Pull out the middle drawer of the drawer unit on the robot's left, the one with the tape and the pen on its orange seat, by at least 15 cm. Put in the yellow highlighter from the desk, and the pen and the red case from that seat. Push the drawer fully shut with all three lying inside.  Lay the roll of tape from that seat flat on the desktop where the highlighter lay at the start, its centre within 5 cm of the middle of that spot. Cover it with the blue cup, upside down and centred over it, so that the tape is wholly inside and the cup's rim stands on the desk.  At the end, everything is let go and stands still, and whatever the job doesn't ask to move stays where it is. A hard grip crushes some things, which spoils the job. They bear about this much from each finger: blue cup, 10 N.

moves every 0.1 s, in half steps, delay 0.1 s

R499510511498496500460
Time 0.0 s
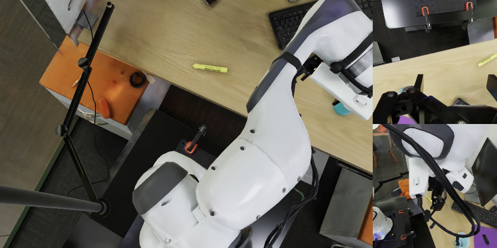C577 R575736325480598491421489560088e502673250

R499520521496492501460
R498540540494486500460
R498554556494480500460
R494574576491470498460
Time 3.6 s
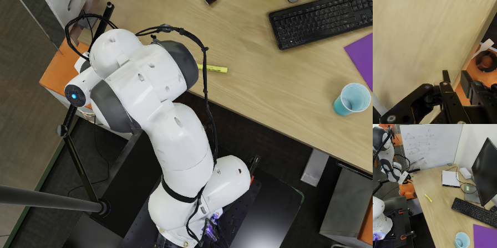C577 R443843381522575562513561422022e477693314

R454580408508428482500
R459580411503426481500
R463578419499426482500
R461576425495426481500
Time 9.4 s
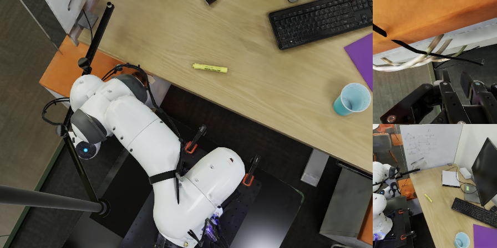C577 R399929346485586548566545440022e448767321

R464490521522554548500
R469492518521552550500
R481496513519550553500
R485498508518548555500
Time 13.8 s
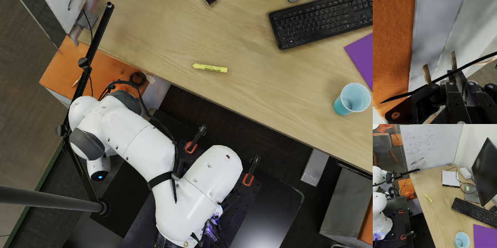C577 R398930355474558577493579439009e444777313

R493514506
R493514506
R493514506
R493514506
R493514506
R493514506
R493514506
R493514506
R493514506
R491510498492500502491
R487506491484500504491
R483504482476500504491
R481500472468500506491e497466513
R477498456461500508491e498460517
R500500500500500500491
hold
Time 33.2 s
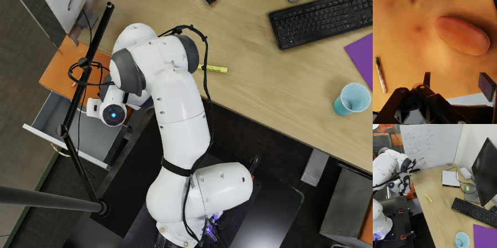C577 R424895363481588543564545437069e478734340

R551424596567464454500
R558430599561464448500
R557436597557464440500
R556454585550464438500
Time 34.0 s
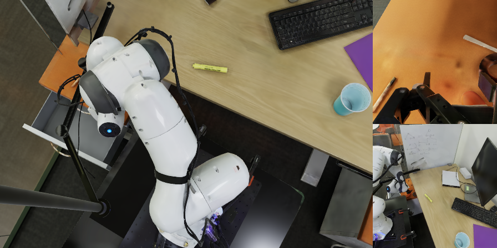C577 R430886385491565575598521494069e462731330

R489502571540468453500
R474508562538472462500
R471514555535476468500
R461520543535480477500
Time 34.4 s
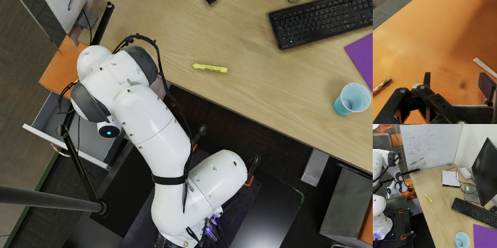C577 R424888392488555582599501514069e455738327

R453524535535482483500
R448518521535484491500
R443512512536486495500
R436500510537488499500
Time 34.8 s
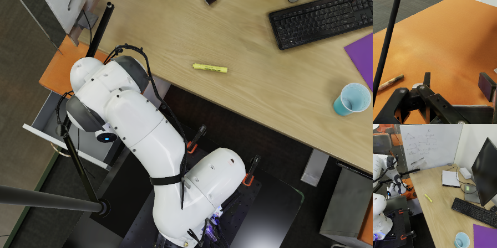C577 R415893393482545588597493523069e449748324

R428490510537492501500
R415486507534494506500
R408484503533498508500
R409490492528500512500
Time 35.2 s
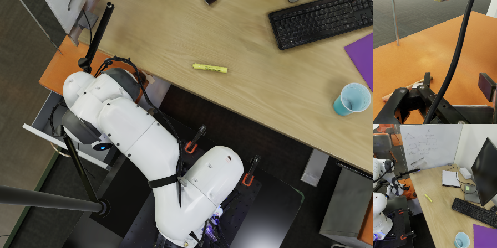C577 R401894390474533591595493529069e444756318

R416496484524502513500
R437500481520508514500
R458502482516512515500
R482498492515514511500
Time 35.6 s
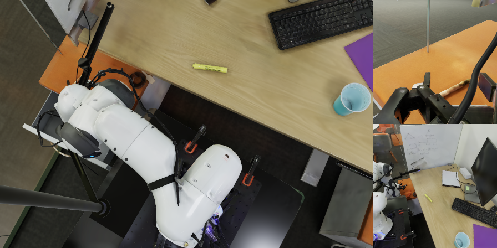C577 R387895385471525592595498530069e442764314

R499494502513512509500
R509490502510514506500
R514488499507516504500
R514486488505518503500
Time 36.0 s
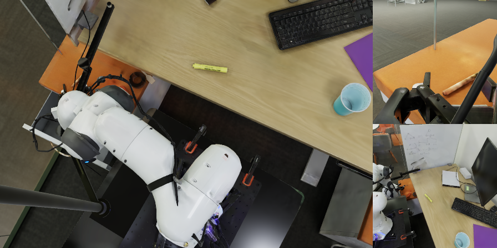C577 R385897382474524594596501527069e441768312

R514486482503518503500
R514484488504514501500
R516482498506512500500
R518480506508510498500
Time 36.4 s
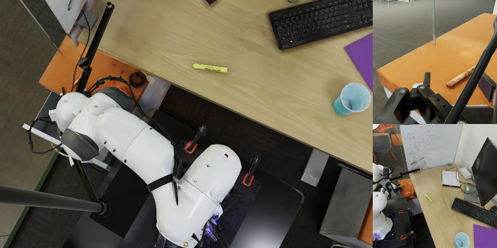C577 R385898379477526594597503523069e441768311

R519480510510508498500
R517480510510508498500
R517480510510508498500
R514484507508506498500
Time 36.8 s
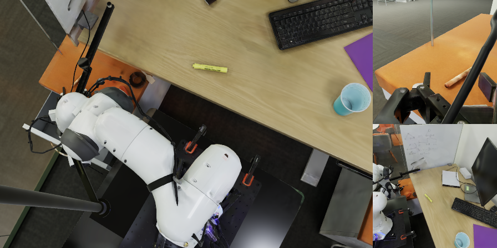C577 R386897380480524595598502520069e441768311

R507488502
R504492501
R502496501
R502498501
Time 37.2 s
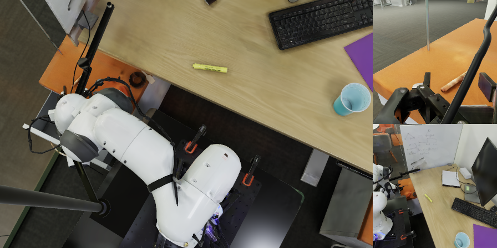C577 R387896380482522596598501519069e440768311

hold
hold
hold
hold
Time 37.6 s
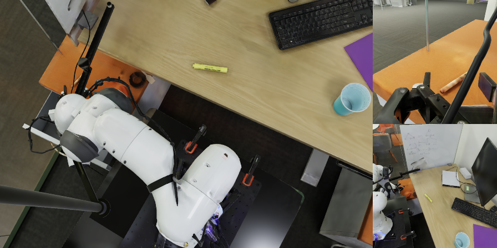C577 R387895380481522596598501519069e440768310

hold
hold
hold
hold
hold
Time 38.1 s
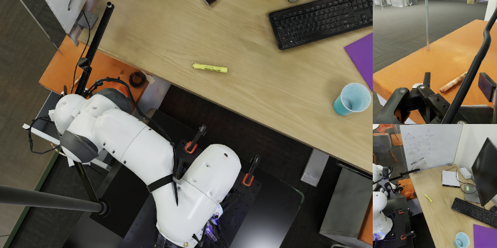C577 R387895380481522596598501519069e440768310

hold
hold
R499506511496500499484
R497514519493500498484
R497522528484510496487
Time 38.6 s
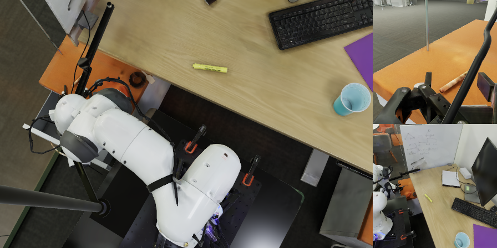C577 R387896380481522596598500519057e440768311

R494526533474520494500
R490526533468530496500
R485524531464534497500
R484526525468526498500
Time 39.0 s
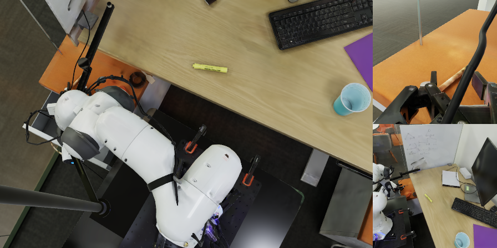C577 R388899384493533594600500508053e442768313

R485530520473518499500
R492534517479508499500
R497538513485502498500e509526504
R499534511489502499500e506526499
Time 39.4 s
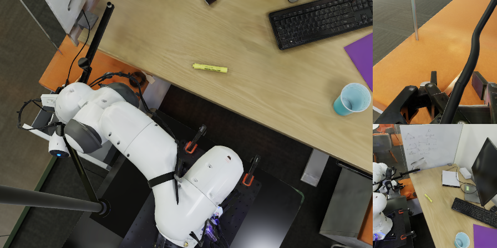C577 R386901385498542591600501501053e444768315

R496528509493500498500
R492520508498500499460
R491520506498500499460
R491518506496500499460e503520497
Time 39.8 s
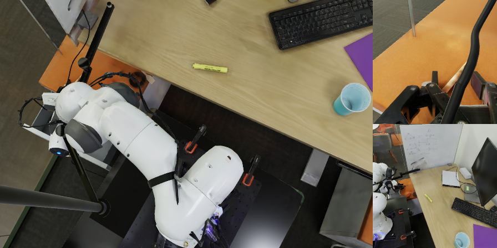C577 R387901386499543590600500501041e444768316

R493520506496500499460
R493520506496500499469
R495520505496500499478
R497520505496500499488
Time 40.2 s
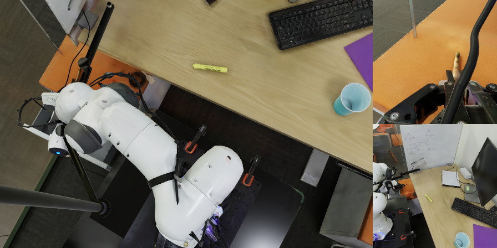C577 R387901386499543590600501501007e444768315

R495520505496498499493
R495520505496498499493
R497520503496498499493
R499520502
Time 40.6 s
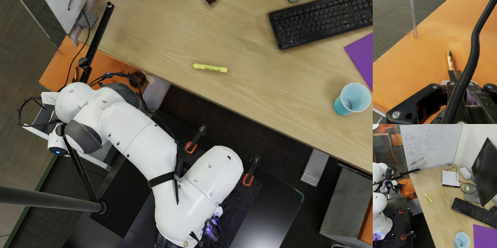C577 R386901386499544590600500501007e444768315

R500520500
R500520500
R500520500
R500520500
R500520500
R500520500
R500520500
R500520500
R500520500
R500520500
R500520500
R500500502509498502493
R503478505521498503493
R503470505526498504493
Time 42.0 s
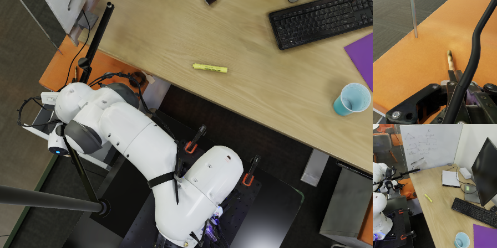C577 R386901386499543590600500502007e443769315

R500462506529498507493
R501458518527496510493
R502454534526496512493
R514456546522494515493
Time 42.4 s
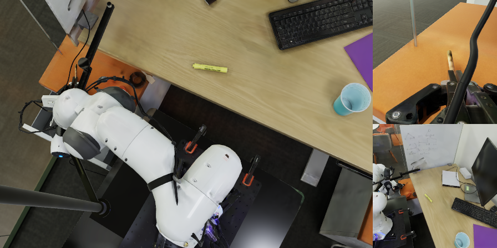C577 R387898387498534594600500502007e442770312

R523460552521492517493
R542464553517490518493e503478512
R560468551513490519493e506468517
R578472540506486517493
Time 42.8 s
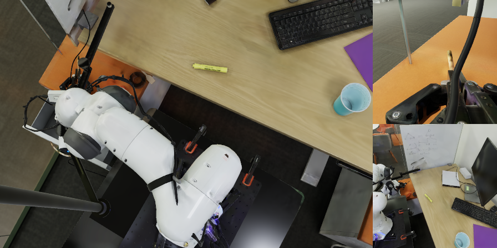C577 R393895396494525597600506504007e442769313

R586472530500484516493
R588472515491482515493
R590472504483482513493
R587472493474484513493
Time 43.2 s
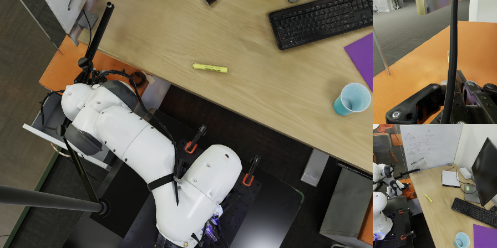C577 R405895402486524596599511511007e444765316

R584472483468488512493
R575472469463494516493
R566472459461500518493
R555468447458508521493
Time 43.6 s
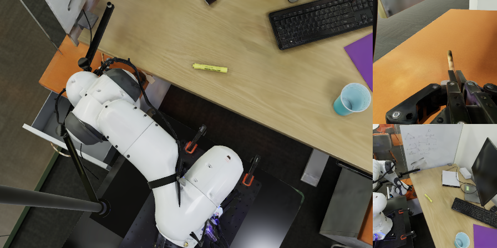C577 R417895401482537591598517512007e447755321

R548464438458514523493
R538458431459516525493
R530454424459516525493
R524456405456514523493
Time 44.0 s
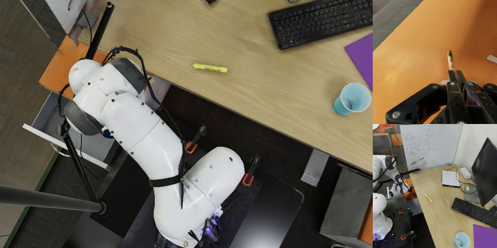C577 R424893394486553584596526499007e450744324

R522456389454514522493e539392507
R522454365450512521493e544386503
R521450346447512518493
R522444332442512515493
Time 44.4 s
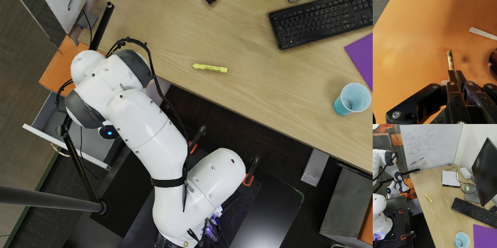C577 R427892378488571569594531484007e454733325

R523440329441512511493
R520438342444510508493
R517440355448508505493
R509452374452506506493e554442511
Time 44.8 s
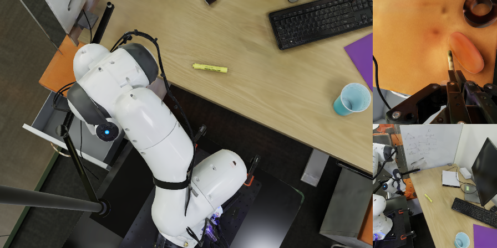C577 R429888354489589545592527471007e459723325

R503464390456504507493e550462516
R496484402460502506493
R492500411463502507493
R486514427467502506493
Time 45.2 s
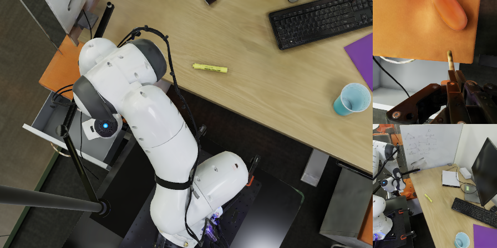C577 R428885339487596525590522463007e463720327

R480528439469504508493
R478538462473504509493e533558547
R477544481476506510493e536566551
R470546495474504513493
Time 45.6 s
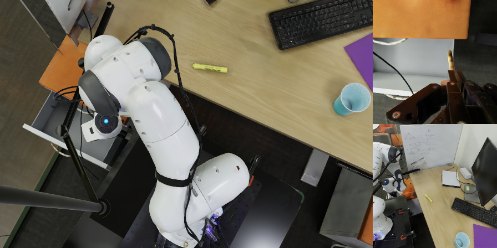C577 R427889332485598512588519457007e465725331

R464546505474500513493
R462544512476496512493
R463544516478494510493
R472548511481494507493
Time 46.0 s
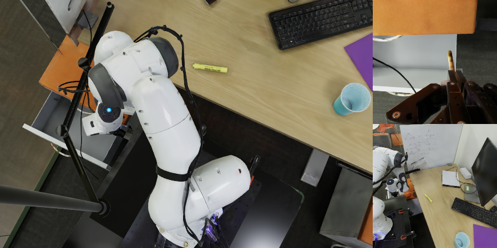C577 R423894333481598501587517454007e468734335

R482552509484496502493
R487560505491496498493
R488564501497494495493
R475572500505494495493
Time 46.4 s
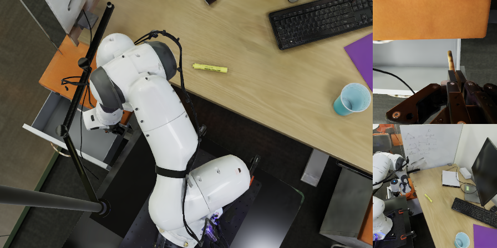C577 R422902334481598495587514452007e465744335

R463578501511494495493
R445584503520496497493
R434590508527500499493
R426586508532502502493e479568483
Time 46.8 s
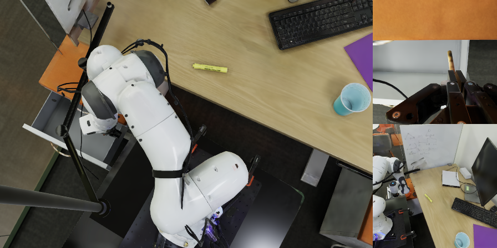C577 R416913334484599501588515455007e458752332

R423578507533502506493e491568490
R428574500531500509493
R437570497530496511493
R444566491528492512493
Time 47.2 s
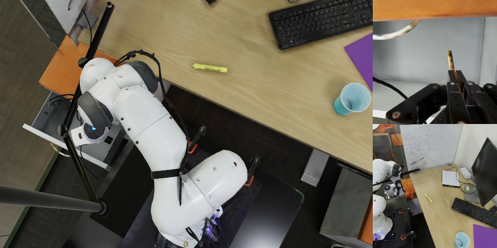C577 R407922333482597515587523457007e455760328

R447562487528490512493
R451560494528494512493
R453560502528494512493
R456562515530496511493
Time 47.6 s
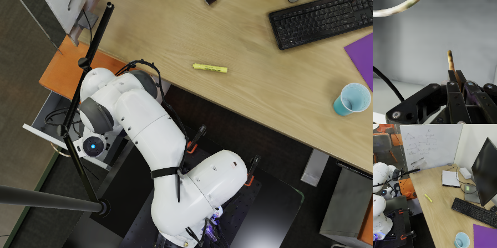C577 R402933330479594528589531465007e453770325

R461564524530496511493
R468558529526498512493
R474552529519498512493e487562458
R480540528515500511493e488548462
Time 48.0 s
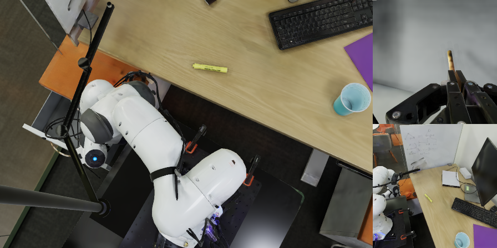C577 R399941333476589538589536471007e452779321

R489538523513500509493
R485524516510498508493
R483512513508498508493
R483502513506500507515
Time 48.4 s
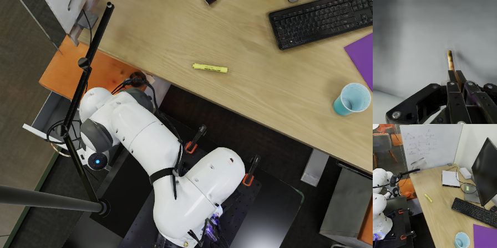C577 R399946334475588541589537473007e451783317

R485498512506500507515
R486496512504500507515
R488498509504500507506
R491498506503500505500
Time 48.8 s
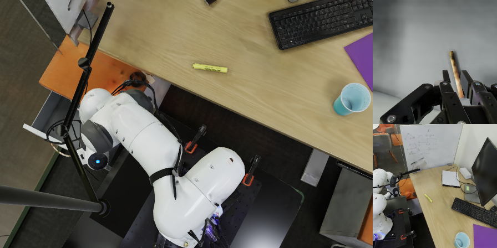C577 R398946336474587541588539473022e451784317

R495500503
R496500501
hold
hold
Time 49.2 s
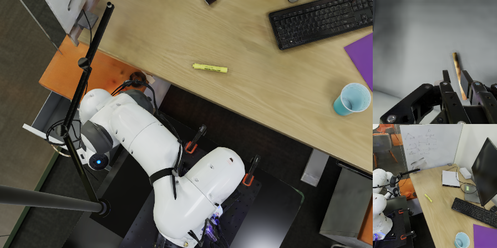C577 R397946336473586542588541474022e451784317

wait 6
R505484495499502496500
R508470490497502495500
R516452482493502487500
R523436476489500482500
R533428475488494476500
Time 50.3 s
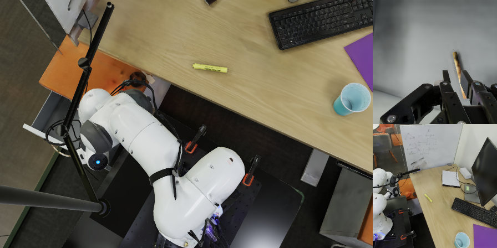C577 R398944335475587542588539472022e450781317

R542428479485490475500e471406507
R557428490483484473500
R567430497479480472500
R575424504473478474500
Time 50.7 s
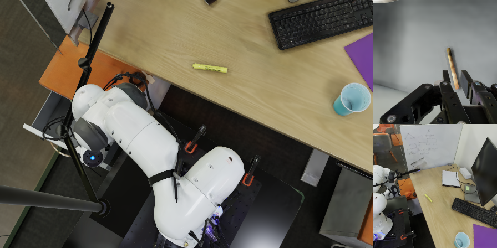C577 R402937333481592534592529475022e448773319

R578420507467476477500
R579406501461476483500
R577392495454476489500
R571380488453478495500
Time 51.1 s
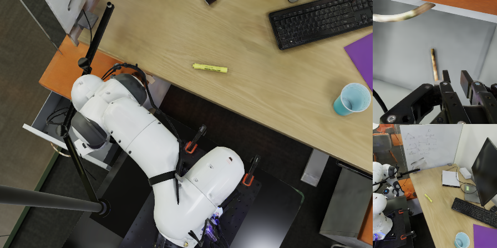C577 R411928334486598516597517482022e450765323

R566374485455478503500
R554372486463482507500e580408571
R544372485470486512500
R524374490483490515500
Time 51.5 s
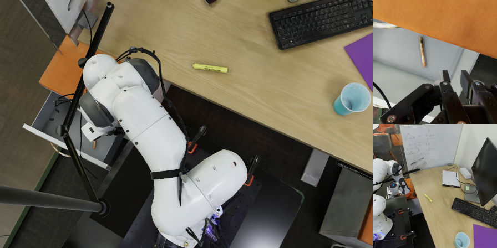C577 R420915335484599497598516486022e459756332

R509376496492494517500
R499388504501496514540
R493404514513498511540
R492426518524500504540
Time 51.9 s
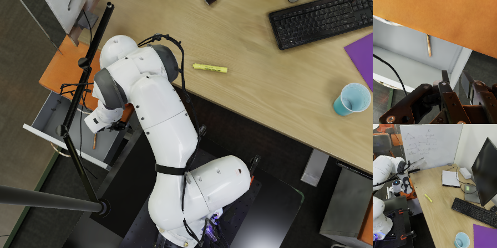C577 R419902338476597495596523485034e468747338

R492442517531502500540
R501458514544498493537
R510464516552494487528
R522462513559482481519
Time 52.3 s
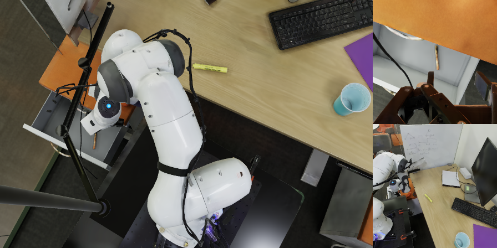C577 R417900343477596514596525489070e469739337

R528456512562472476509
R530444511560458475500
R533438514557448473500
R530436519547448474500
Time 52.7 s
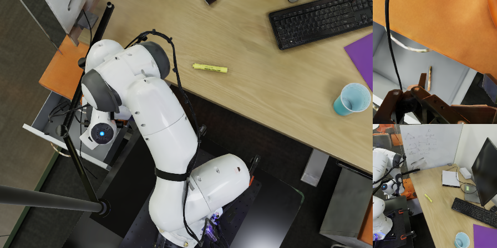C577 R418898344482590539598515510080e461733331

R527436524539452476500
R517444525528462481500
R510450524519470487500
R510460516512480491500
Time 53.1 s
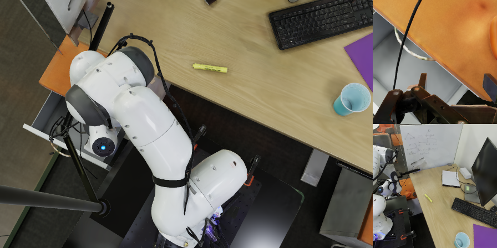C577 R418893347480584550595505531080e455728325

R515468509506488492500
R519474503504492493500
R520478499504494493500
R522478497502494493500
